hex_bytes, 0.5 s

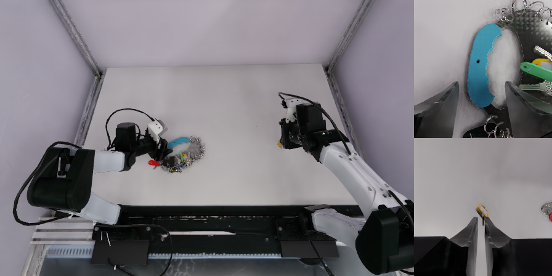R 254 724 400, -14 77 62, 98 0 21, 3. L -187 812 429, 67 49 55, 63 -1 -77, 51. Camera 853, -3 87 49, 100 3 0

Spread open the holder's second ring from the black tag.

800800800800800800FFF8127EF8218008197FE65F
